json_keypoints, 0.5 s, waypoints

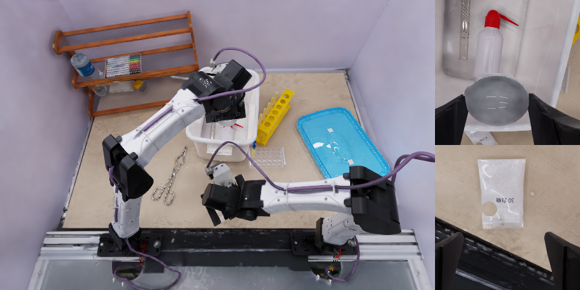R 105 -8 70, 44 24 -87, 48 -88 0, 87. L 344 -10 232, 57 -10 -82, 3 -99 15, 64. Camera -143 6 898, 50 2 -87, 0 -100 -2
{"right": {"points": [52.6, -37.1, 174.2, 79.0, 38.9, 70.3, 130.6, -55.2, 70.0]}, "left": {"points": [276.4, 2.5, 330.1, 345.8, -51.2, 238.3, 342.9, 31.5, 225.8]}}

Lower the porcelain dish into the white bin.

{"right": {"points": [75.5, -17.0, 135.5, 101.0, 62.8, 33.9, 155.3, -31.2, 31.7]}, "left": {"points": [340.1, 8.5, 285.5, 404.9, -28.4, 189.0, 413.9, 13.8, 188.5]}}
